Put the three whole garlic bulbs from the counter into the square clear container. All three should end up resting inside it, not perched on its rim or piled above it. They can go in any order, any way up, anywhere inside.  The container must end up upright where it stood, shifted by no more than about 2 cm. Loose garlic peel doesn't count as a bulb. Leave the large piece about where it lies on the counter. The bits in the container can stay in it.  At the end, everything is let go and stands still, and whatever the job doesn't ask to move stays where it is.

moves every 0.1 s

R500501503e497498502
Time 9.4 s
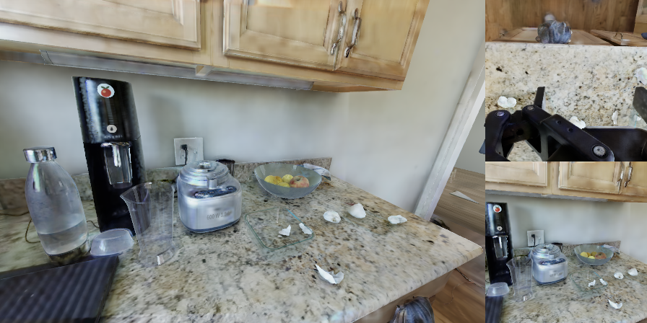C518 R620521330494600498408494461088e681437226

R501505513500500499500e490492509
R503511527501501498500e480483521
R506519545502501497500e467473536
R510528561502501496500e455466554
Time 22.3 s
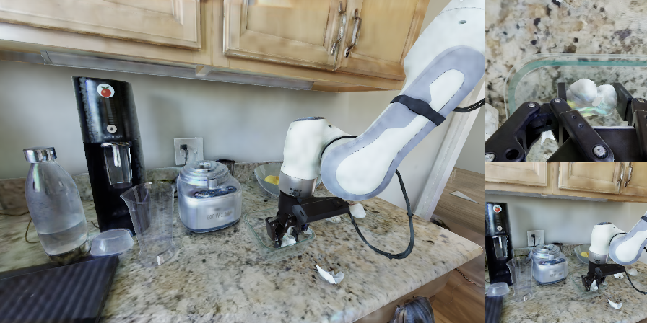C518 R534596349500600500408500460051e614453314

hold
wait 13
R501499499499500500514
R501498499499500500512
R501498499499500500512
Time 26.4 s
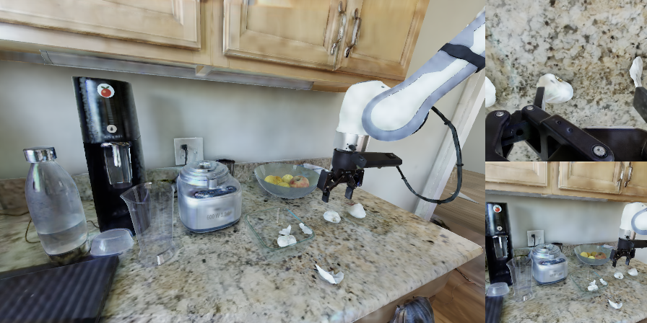C518 R579574375501600499405501470088e639435307

R530500518
R532501518501501502500
R533503519501502502500
R537504521
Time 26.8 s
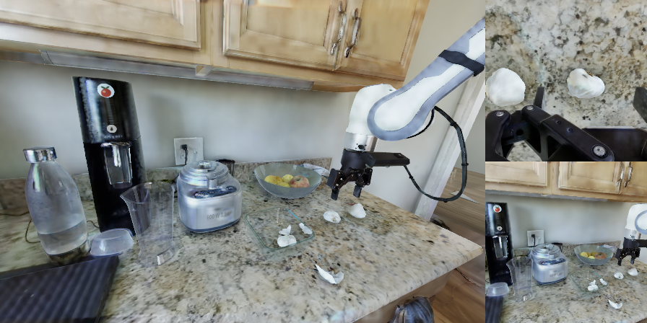C518 R590575381501600498404500473088e642434309

R530503518
R530505519501501501500
R529507519501501501500
R529510520501501501500
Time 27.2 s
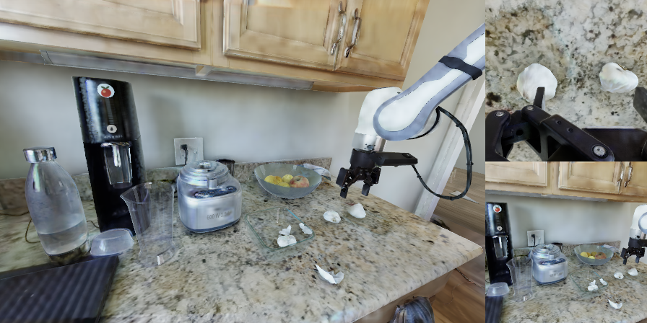C518 R599576385501600499403501474088e645434310

R526511519
R522512517501501501500
R516511515
R512510513
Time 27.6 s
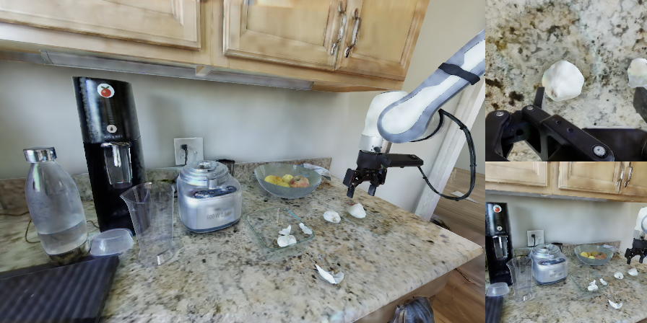C518 R607578390501600499403501476088e647435311

R509509512
R507508512
R506508512
R506507512
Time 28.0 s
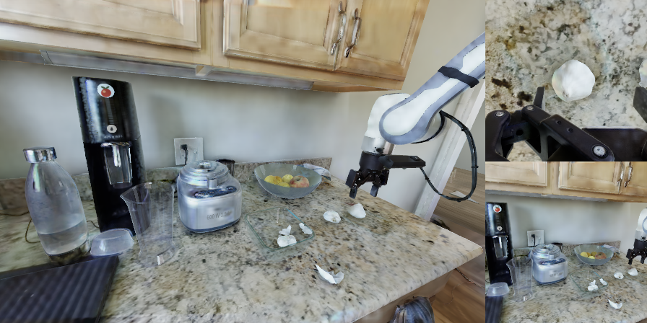C518 R611579391501600499403501477088e648436313

R505507513501500502500
R505507513
R502506511
R500506510
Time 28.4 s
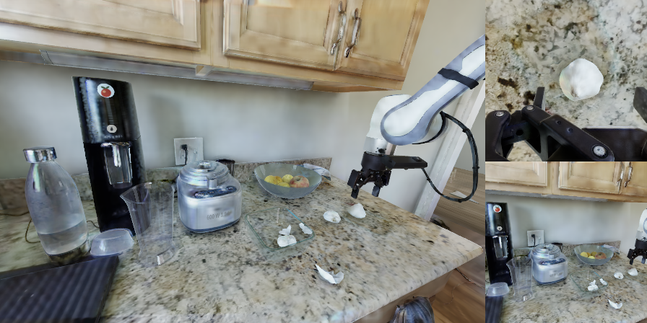C518 R613580392501600499403501478088e649436313

R498505509
R497505509
R497505509
R497505509
R497504508
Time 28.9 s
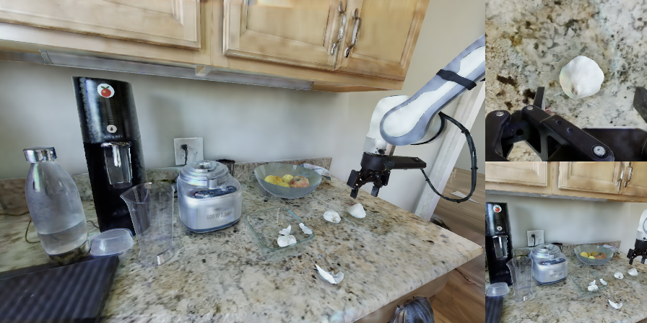C518 R613580393500600500403500477088e649437314

R498504505
R499502503
hold
hold
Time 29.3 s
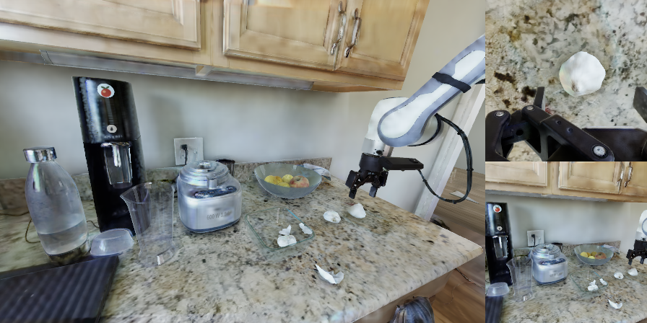C518 R613581395499600500403499477088e648438315

hold
R500498499
R500499498
R500499498
R500499498
R500499498
R500499498
R500499498
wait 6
R500513500
R500524500
R499526501
R498532502
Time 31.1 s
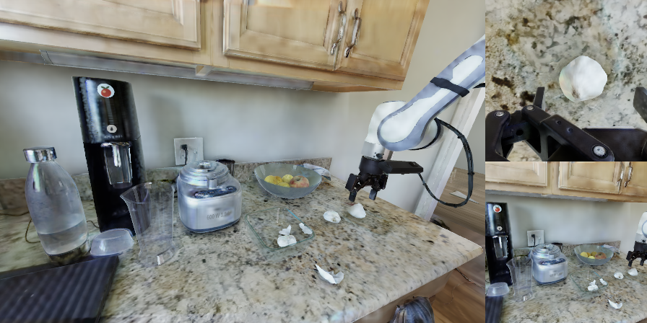C518 R613585394499600500403499477088e648439317

R498532504
R498530505
R498527506
R498522507
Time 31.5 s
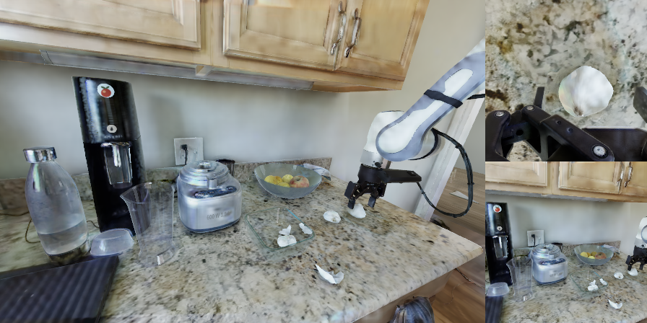C518 R613591393499600499403499477088e647442320

R498519508
R498517509
R498517509
R498517509
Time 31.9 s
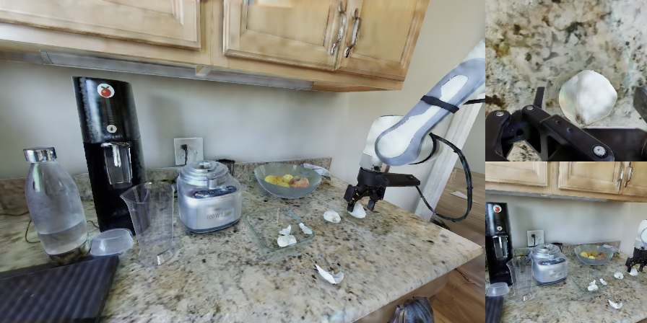C518 R613595393499600499403499477088e646444322

R498518509
R498516509
R498513509
R498510509
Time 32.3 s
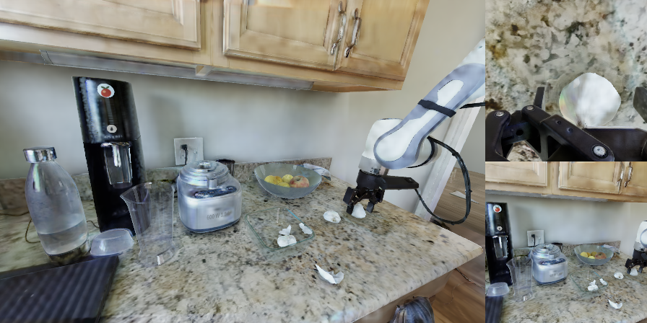C518 R613597393499600499403498477088e646445324

R498508509
R498508508
R498507506
R498506504
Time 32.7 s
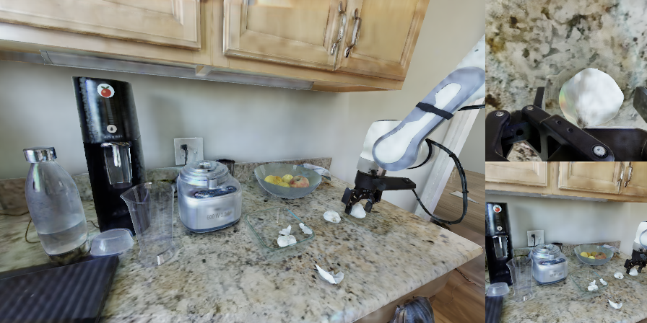C518 R613598394499600500403499476088e646446325

R499504503500500499460
R500501501500500500460
R500499500500500500460
R500498499500500500460
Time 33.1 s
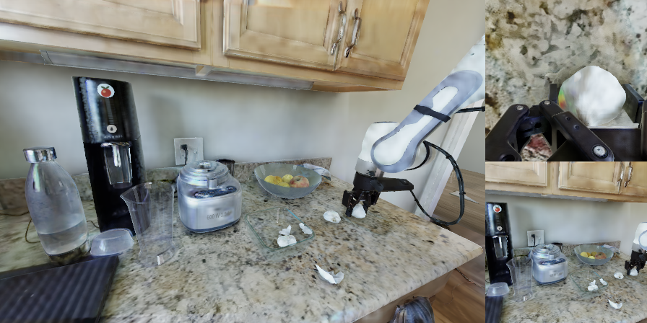C518 R612599395500600500403500477062e645448326

R500498499500500500460
R501498498500500500460
R501498498500500500460
R501498498500500500460
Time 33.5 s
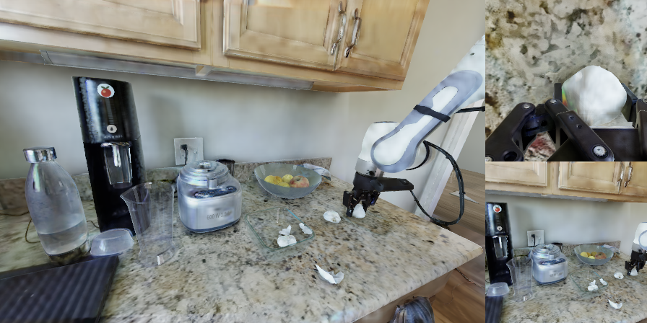C518 R612599395500600500403500477057e645447326

R501498498
R501498498
R501498498
R501498498
R501498498
R501498498
R501498498
R500498498
R500498499
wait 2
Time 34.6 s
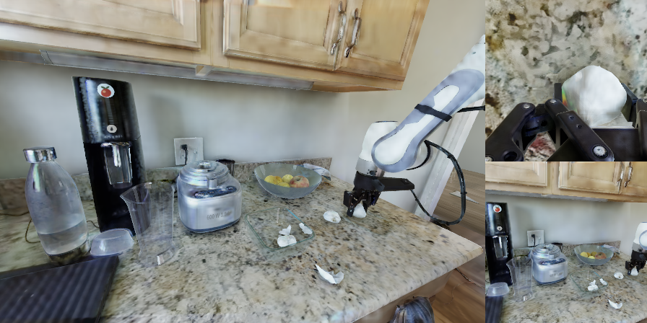C518 R612599395500600500403500476057e645447326

hold
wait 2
R500485500
R500468500
R498446498
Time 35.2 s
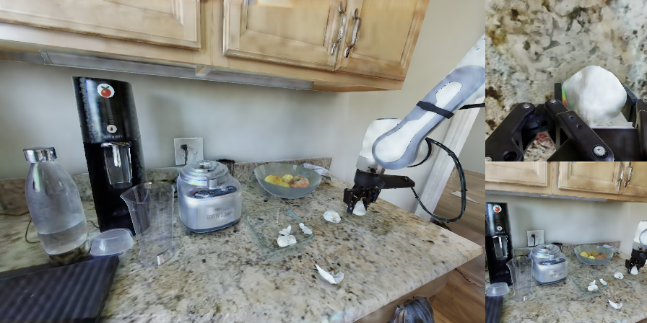C518 R612595396500600501403500476057e646445323

R497430495498502500490
R481429487498503500490
R467434480498504500490
R457456475498504501490
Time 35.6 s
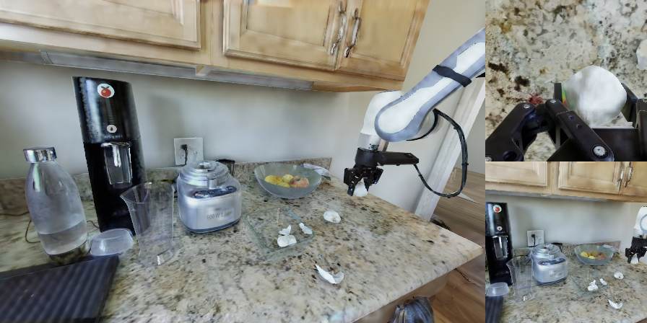C518 R607575395501600502402501478057e647436313

R453475473497504501490
R453489475497504501490
R467498482497504501490
R467500485497504500490
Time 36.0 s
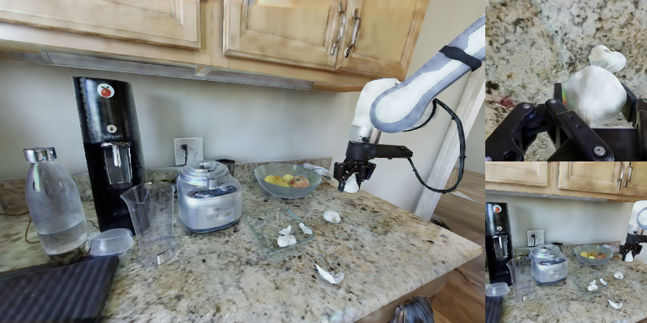C518 R594570388500600502402500481057e644433307

R465500486497504500490
R458499485497504500490
R464499489498503500490
R461499490498502500490
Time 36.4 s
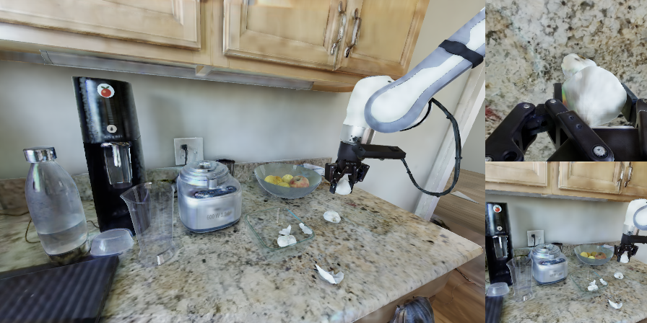C518 R585570383500600502401500484057e641434306

R460501491498503500490
R455501490498503499490
R463503494498502499490
R461504494498502499490
